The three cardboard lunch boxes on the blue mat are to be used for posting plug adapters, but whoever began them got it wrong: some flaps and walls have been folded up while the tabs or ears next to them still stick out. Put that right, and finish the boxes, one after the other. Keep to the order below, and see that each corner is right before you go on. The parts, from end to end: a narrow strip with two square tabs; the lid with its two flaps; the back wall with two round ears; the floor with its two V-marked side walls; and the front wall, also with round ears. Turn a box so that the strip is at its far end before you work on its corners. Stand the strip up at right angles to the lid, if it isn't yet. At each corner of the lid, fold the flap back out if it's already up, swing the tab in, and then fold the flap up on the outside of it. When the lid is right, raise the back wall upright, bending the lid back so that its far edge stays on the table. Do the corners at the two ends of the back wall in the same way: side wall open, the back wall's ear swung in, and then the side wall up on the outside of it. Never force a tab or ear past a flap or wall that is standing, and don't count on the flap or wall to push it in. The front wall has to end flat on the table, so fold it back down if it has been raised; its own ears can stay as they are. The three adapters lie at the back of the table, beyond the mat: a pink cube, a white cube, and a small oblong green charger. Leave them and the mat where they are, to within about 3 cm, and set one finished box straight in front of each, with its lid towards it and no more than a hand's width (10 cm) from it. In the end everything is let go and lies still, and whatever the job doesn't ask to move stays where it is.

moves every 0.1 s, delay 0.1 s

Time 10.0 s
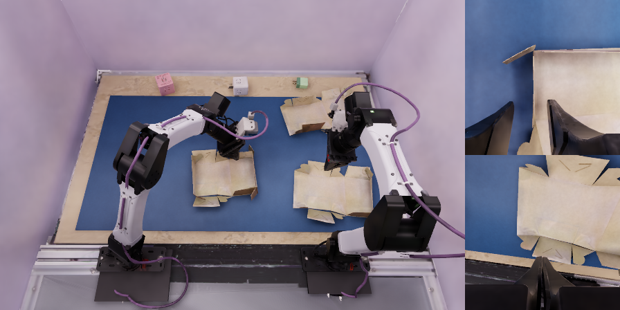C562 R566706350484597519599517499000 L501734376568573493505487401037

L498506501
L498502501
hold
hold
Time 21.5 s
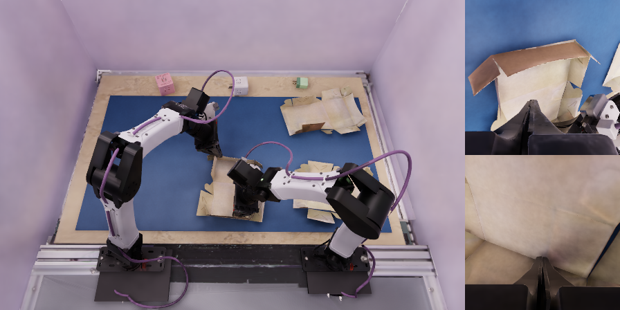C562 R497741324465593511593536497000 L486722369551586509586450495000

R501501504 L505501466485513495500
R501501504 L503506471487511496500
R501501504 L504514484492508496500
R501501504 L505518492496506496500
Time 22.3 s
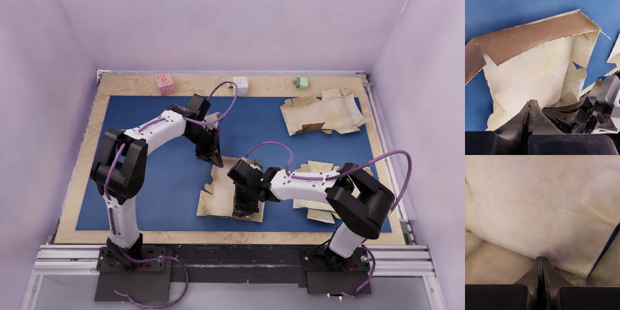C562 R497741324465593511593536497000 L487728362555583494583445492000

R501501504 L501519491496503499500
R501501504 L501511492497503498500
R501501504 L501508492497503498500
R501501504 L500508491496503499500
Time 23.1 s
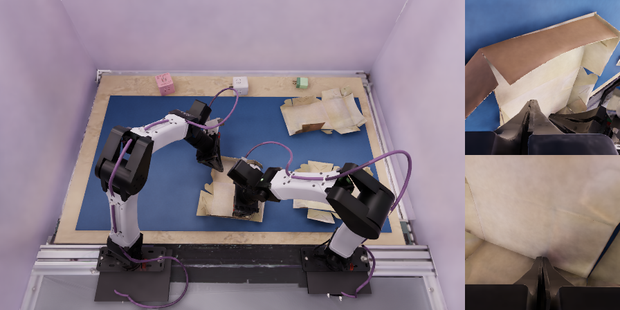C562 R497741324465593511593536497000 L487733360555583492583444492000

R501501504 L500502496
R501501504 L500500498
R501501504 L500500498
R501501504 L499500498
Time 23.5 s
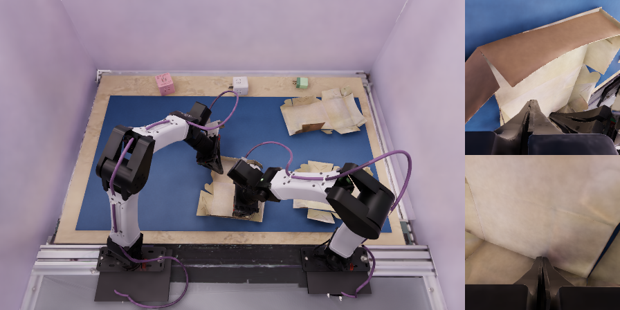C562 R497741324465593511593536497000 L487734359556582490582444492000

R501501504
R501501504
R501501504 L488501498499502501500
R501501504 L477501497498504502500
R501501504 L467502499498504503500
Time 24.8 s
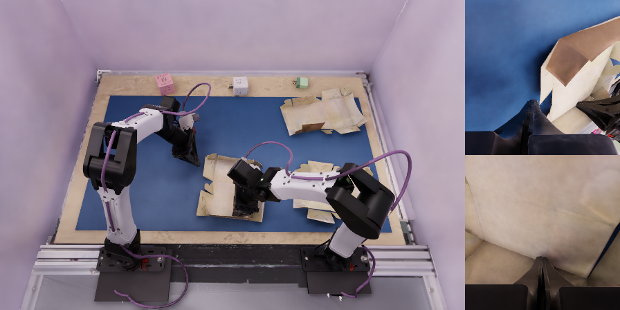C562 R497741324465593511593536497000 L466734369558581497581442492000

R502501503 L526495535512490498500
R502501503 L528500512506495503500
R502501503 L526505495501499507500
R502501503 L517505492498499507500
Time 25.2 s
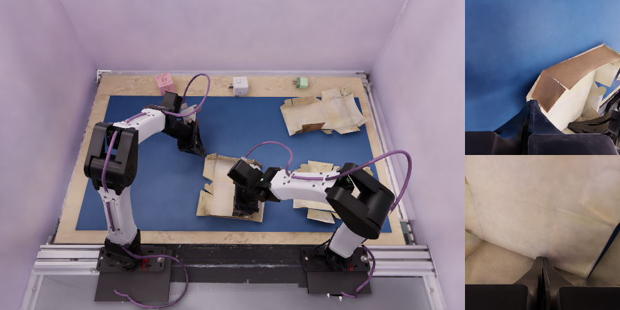C562 R497741324465593511593536497000 L471733376562579507579439491000

R502502503 L509504493498498505500
R502501503 L507503495497497504500
R502501503 L507502496497496503500
R502501503 L509501499499496503500
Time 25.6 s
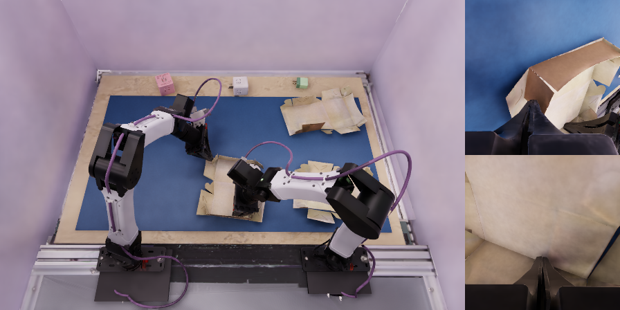C562 R497741325465593511593536497000 L478734372559580503580441489000

R502501503 L513500501500496502500
R502501503 L513500503501496502500
R502501503 L512500506502496501500
R502501503 L507500509503495501500
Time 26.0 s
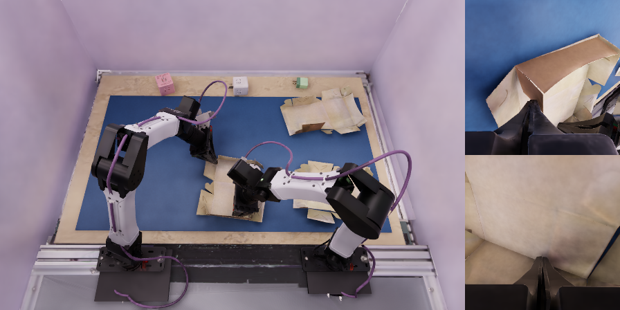C562 R497741325465593511593536497000 L482734369559581500580441490000

R502501503 L503500511504495501500
R502501503 L481498503499500498500
R502501503 L460496493495506495500
R502501503 L447497493494505496500
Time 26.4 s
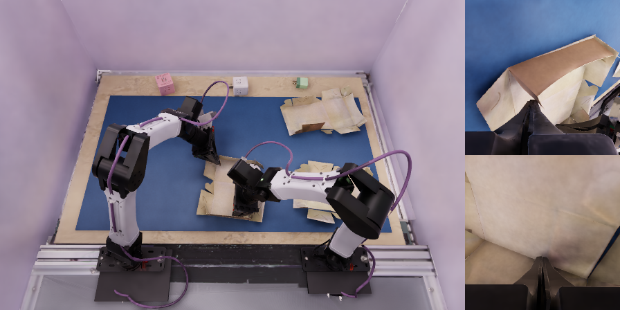C562 R497741325465593511593536497000 L482733369560580500580440490000

R502501503 L439498498495501498500
R502501503 L460499498
R502501503 L482499495
R502501503 L496498495500503499500
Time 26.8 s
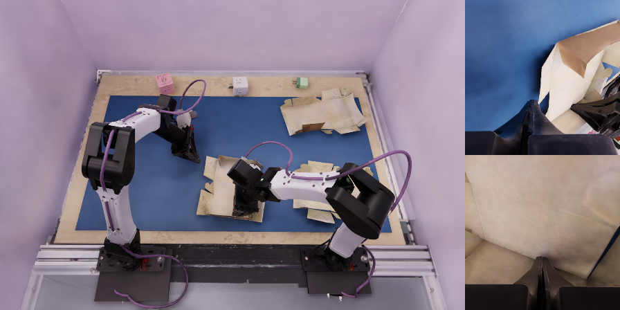C562 R497741325465593511593536497000 L466733369561579497579439494000

R502501502 L501498496
R502501502 L501498497
R502501503 L501498498
R502501503 L501498499
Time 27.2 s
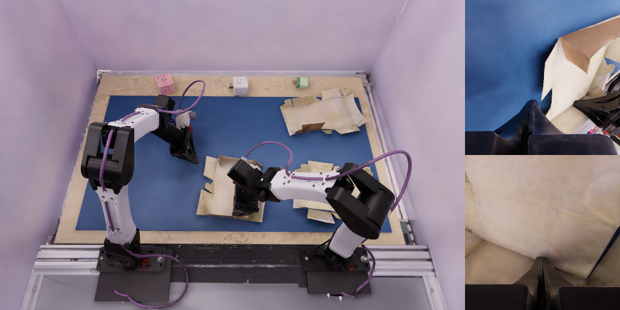C562 R497741325465593511593536497000 L465733369561579496578438493000

R502501503
R502501503
R502501502
R502501503
R502501503 L493509501501498511500
R502501503 L487518502501496523500
R502501503 L494522502503496527500
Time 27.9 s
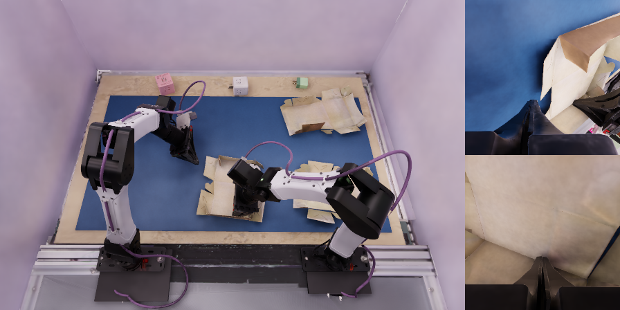C562 R497741325465593511593536497000 L465734368560580495579440492000

R502501503 L501520502505496528500
R502501502 L510514503506496520500
R502501503 L514509506506496514500
R502501503 L517499508504495501500
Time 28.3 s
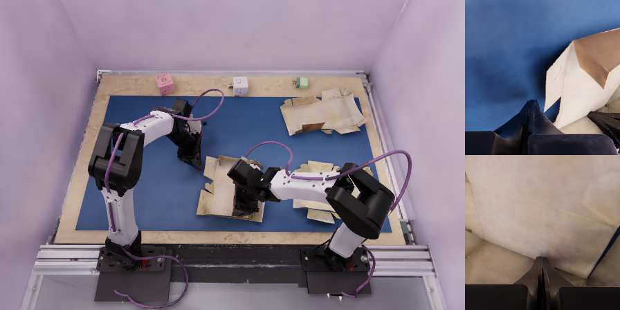C562 R497741325465593511593536497000 L469738365543590494589456488000

R502501503 L519492509501495491500
R502501502 L518488510500495487500
R502501502 L519485509499495484500
R502501502 L515488509499496487500
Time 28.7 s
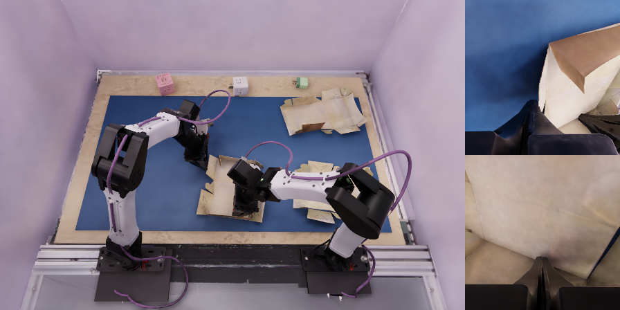C562 R497741325465593511593536497000 L475737364548588494587452488000

R502501502 L512490509500496490500
R502501502 L507493509501496494500
R502501502 L504496510501496497500
R502501502 L502497510502496498500
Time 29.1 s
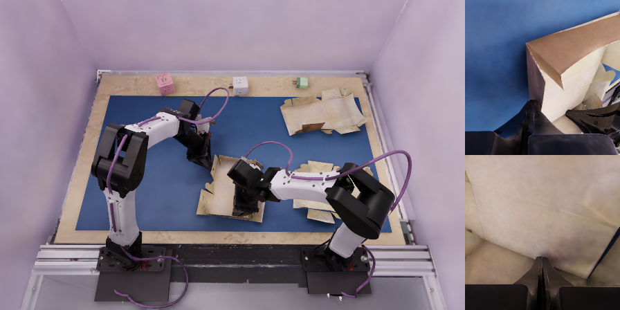C562 R497741325465593511593536497000 L478735363555583492582444489000

R502501502 L501498510502496499500
R502501502 L501498510502496499500
R502502502 L500498510502496499500
R502501502 L500498509502496499500
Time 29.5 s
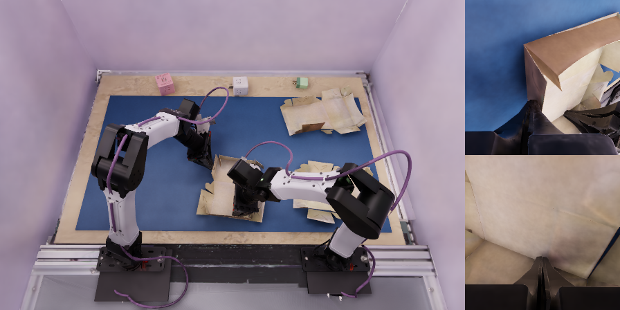C562 R497741325465593511593536497000 L479735364556583493582444490000

R502501502 L499498507501497499500
R502501502 L499499505
R502501502 L499499502
R502502502
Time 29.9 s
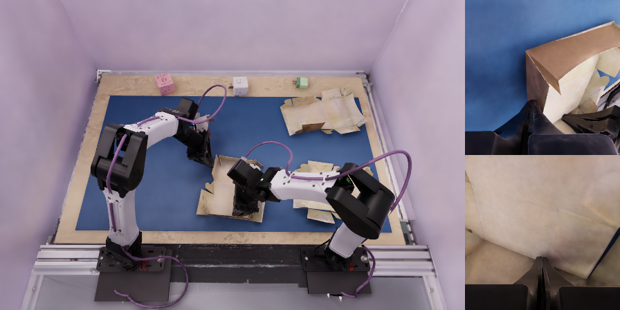C562 R497741325465593511593536497000 L479735366556582495582443492000

R502501502
R502501502
R508493498499501496500 L492491496498501501500
R514486494497501493500 L484484492496501502500
R512468495498501494500 L483470494497501502500
R509450496498500496500 L485457498
R500438497499499501500 L493450502503502499500
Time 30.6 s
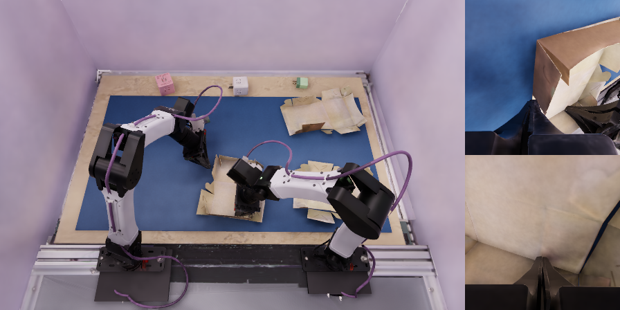C562 R499739325471595512595530495000 L475733365555583492583444496000

R494433498500498505500 L498451502504503499500
R499439506499495508500 L502458486502499505500
R506446514498491510500 L504465473501495511500
R513455544501494515500 L516473450504494513500
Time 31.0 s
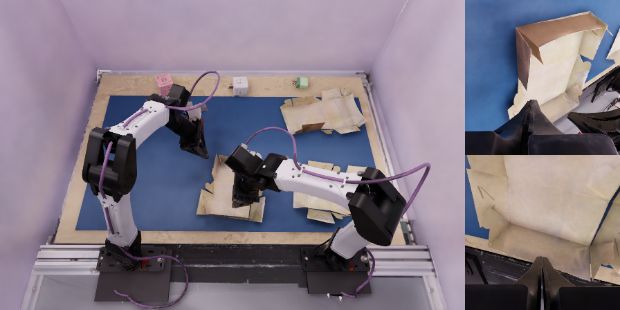C562 R497724328468594515594533497000 L475720367556583497583444495000

R517459572505498520500 L528480433509494514500
R520477577506500520500 L529499423509496513500
R516492572507499519500 L525513429511496511500
R508508544504495515500 L513525452508495509500
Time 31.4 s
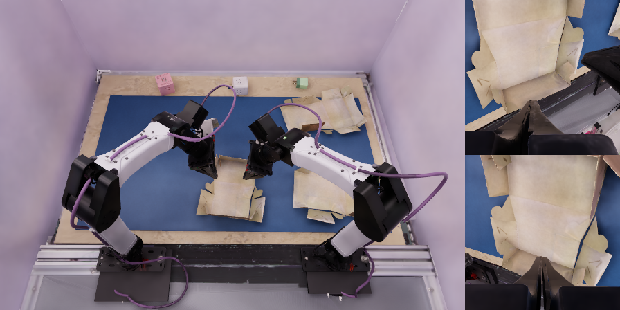C562 R507719351461589523590542490000 L484713342548588500587452489000

R502513523502494512500 L504531470506494508500
R495504506501493511500 L500522494506493506500
R493497497500493509500 L500512504506494504500
R492492495500493509500 L500503509507496502500
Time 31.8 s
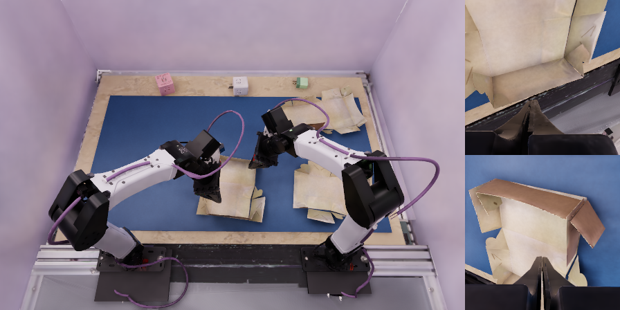C562 R510725361457587525588546491000 L486720329542591502590458491000

R493491495499494508500 L500501508506497502500
R495491494499495507500 L499501505505498502500
R496492494498496507500 L498502504504499502500
R496492494498496506500 L498502503504499502500
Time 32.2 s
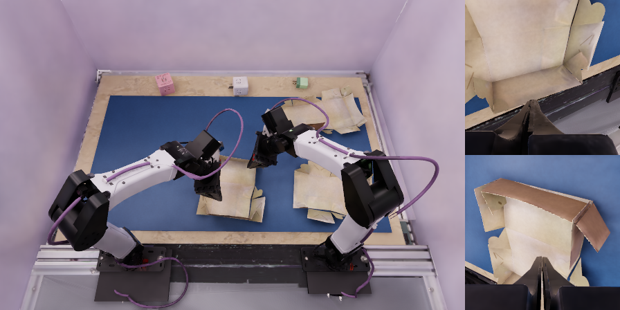C562 R509725361454585525587549493000 L486721331542591505591459492000

R496493494499497505500 L498502502
R496493495499497504500 L498501501
R497494497500498503500
R498494499
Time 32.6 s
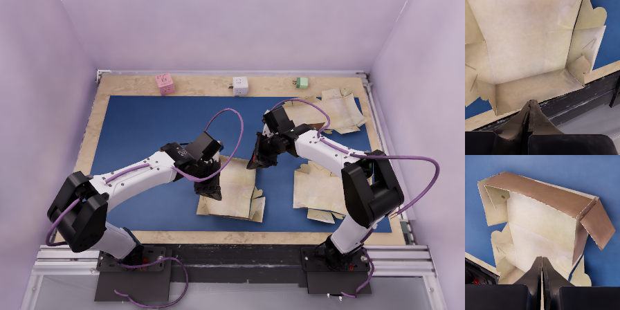C562 R509724360450584522585552495000 L486721332540591509591460491000

R500495500
R500496501
R501497501
hold
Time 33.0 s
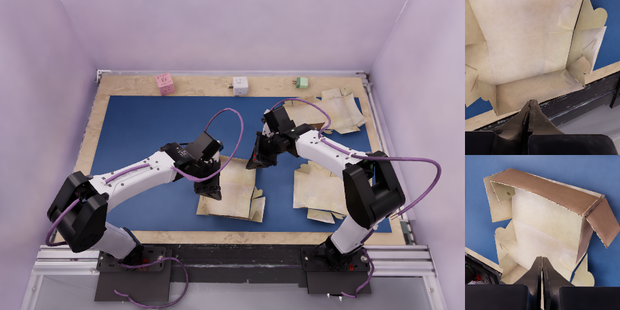C562 R508723360449583521585553496000 L486721332540591509591460491000

hold
hold
R496509507503503502500 L504502500500500499500
R492517513506505504500 L508505501501500498500
R489530509505505504500 L511510499501500497500
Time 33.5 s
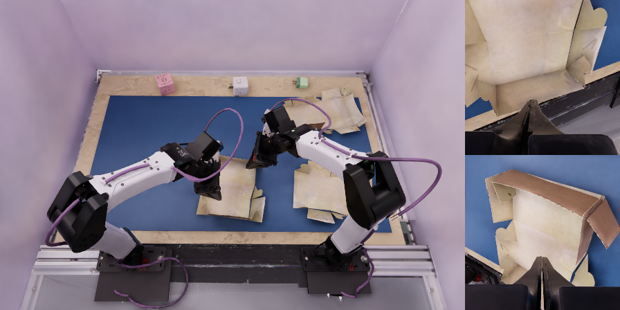C562 R508723360448583522584554496000 L486721332540591509591460491000

R487538504503504503500 L514514496501501497500
R487538502 L514517494
R488537500500501500500 L514519494
R490529501 L512520494500501500500
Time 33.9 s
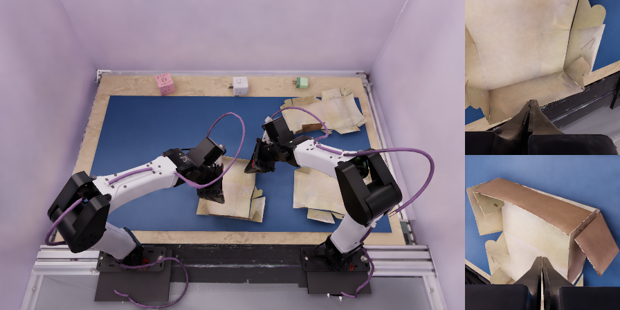C562 R507733360446580526582557495000 L489724330543590509590458489000

R492523503 L509521493
R494520501500501499500 L506518495
R496521499 L505515496500500501500
R497518498498501498500 L504510499
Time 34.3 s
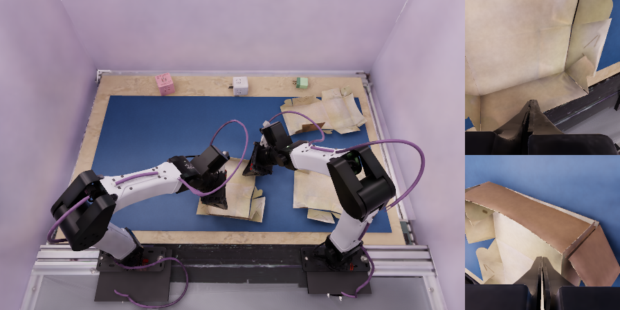C562 R506737361445579527582558496000 L490728327544590509590457488000

R497516497498501498500 L503508501
R497514497498501498500 L502508501
R498513497498501497500 L501508501
R498513496497501497500 L500508501
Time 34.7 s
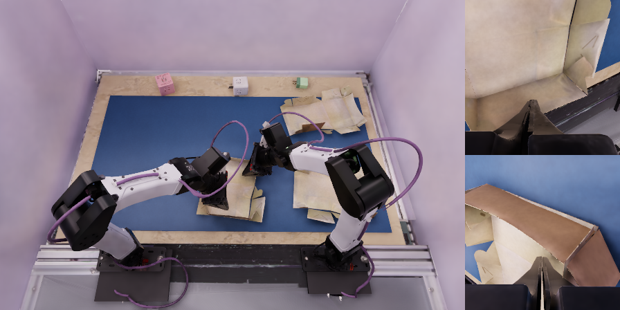C562 R506738361445579527581558496000 L491729327545589509589457488000

R498513496497501497500 L500508500
R498511496497501498500 L500507500
R499507499 L500504500
R501504500
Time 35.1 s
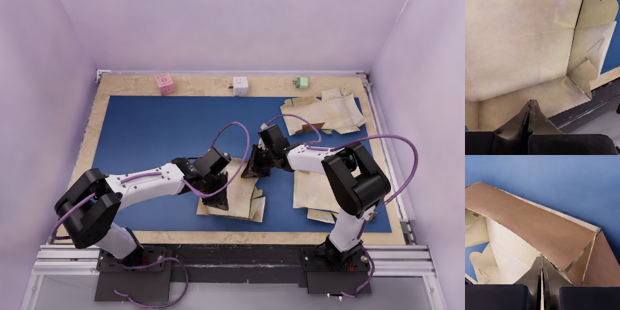C562 R505740360446580526582557495000 L491731327543590509590458488000

R501503500
R501503499
R502503499
R502503499
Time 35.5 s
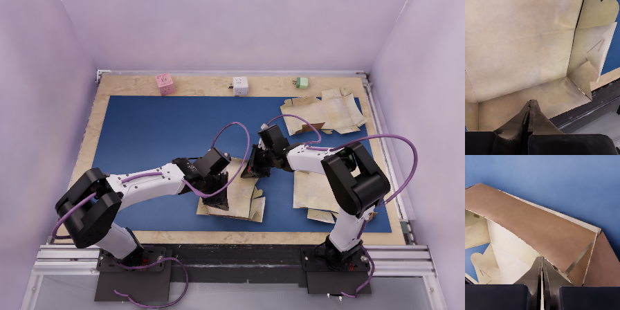C562 R504740360446580526582557494000 L491731327543590509590458488000

R502503499 L500503489499499502500
R502503499 L500507479498498505500
R502503499 L501510472498499505500
R502503499 L502510472498499504500
R502503499 L500512481499499503500
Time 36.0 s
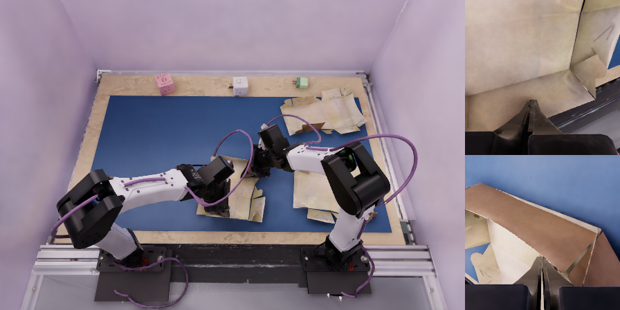C562 R504740360446580526582558494000 L492733320539592507592462488000

R502503499 L499513489
R502503499 L499513497
R502503499 L499514500
R502503499 L499513501500499501500
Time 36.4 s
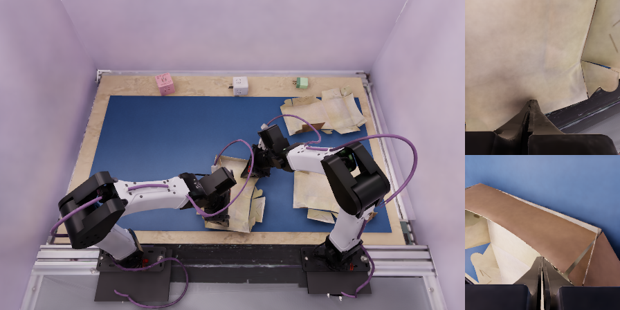C562 R504740360446580526582558494000 L491738316538593506592463488000

R502503499 L499512500
R502503499 L500507501
R502503499 L499504501
R502503499 L499504501
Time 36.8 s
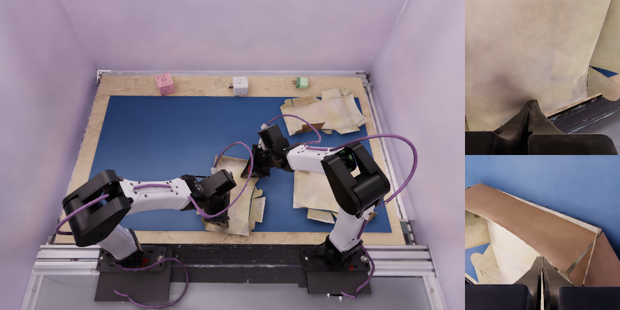C562 R504740360446580526582558494000 L491740315537593506593464489000

R502503499 L499504501
R502503499 L499504500
R502503499 L499504501
R502503499 L499504501
R502503499 L499504500
R503502495496499498500 L503497506504498497500
R505501491493498497500 L506490511509496494500
R505497491491497497500 L510484520513494490500
R505493490489496497500 L513479529517493487500
R507490490488496498500 L514481533517493487500
